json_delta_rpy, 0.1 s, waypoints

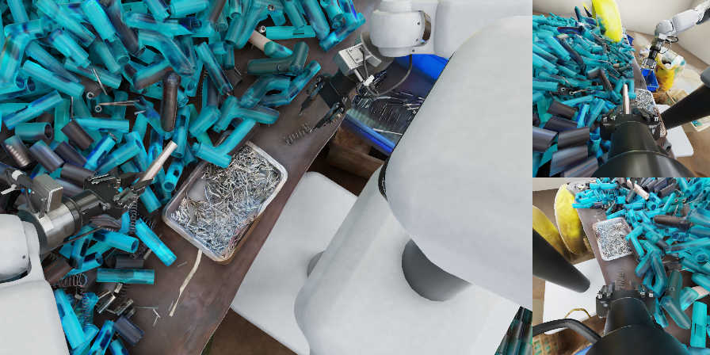R 248 -225 56, 21 53 -82, 93 -37 1, 42. L 435 77 171, -18 -70 -69, -98 5 20, 21. Camera 141 104 1095, 11 -16 -98, -84 -55 0

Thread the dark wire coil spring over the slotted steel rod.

{"right": {"position": {"x": 3.0, "y": 15.7, "z": -21.7}, "rotation": {"roll": -0.1, "pitch": 0.4, "yaw": -0.3}}, "left": {"position": {"x": 0.5, "y": 0.4, "z": -0.2}, "rotation": {"roll": -0.1, "pitch": 0.0, "yaw": -0.1}, "grip": 0.00}}
